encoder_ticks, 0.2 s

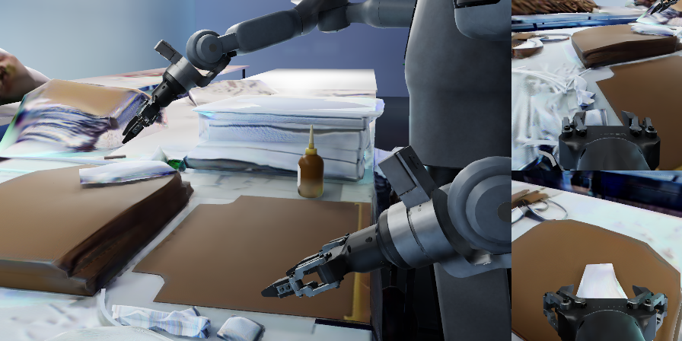R joints 32 64 -77 68 104 -29 10, 753 -25 174, 60 37 -71, 53 -85 0, 103. L joints 151 -49 -73 -122 -50 -10 16, 252 404 86, 82 -22 -53, -26 -97 0, 65. Camera 101 989 398, 29 -92 -25, -95 -30 -1
2412,2779,1175,2823,3231,1721,2167,103,3765,1493,1214,658,1478,1937,2234,65

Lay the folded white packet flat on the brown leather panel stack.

done
